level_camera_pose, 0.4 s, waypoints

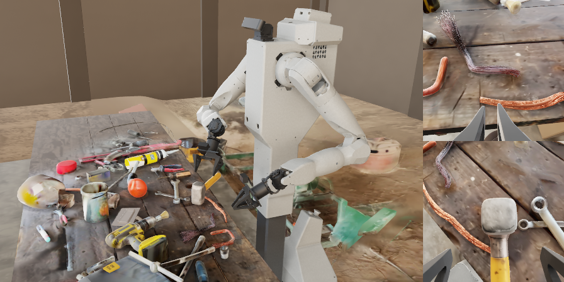R -30 741 1640, -26 77 -59, -91 0 41, 84. L 95 811 1457, -85 47 -22, -24 1 97, 12. Camera 871, 0 34 94, 100 0 0
R493685660474577441409500541084 L524703614415547478476501597012

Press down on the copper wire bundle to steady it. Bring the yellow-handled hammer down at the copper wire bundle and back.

R490693656475577441408500540084 L514708620414547483481500598011
